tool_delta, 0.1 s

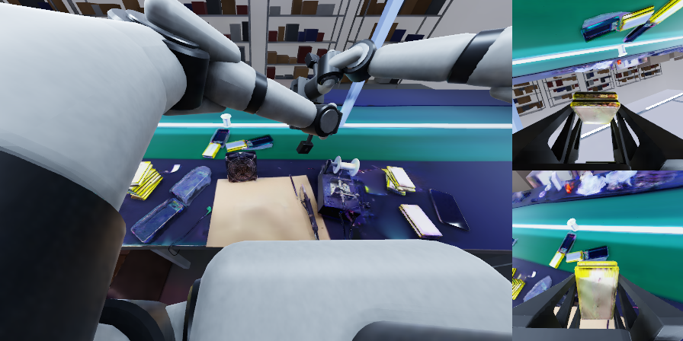R 145 205 558, -34 63 70, 94 25 23, 62. L 147 248 508, -31 36 88, -94 -24 -24, 60. Base. Camera 494, 0 72 70, 100 0 0

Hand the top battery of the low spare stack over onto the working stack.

R501500500500500500524 L505499500500501501459 B500500500
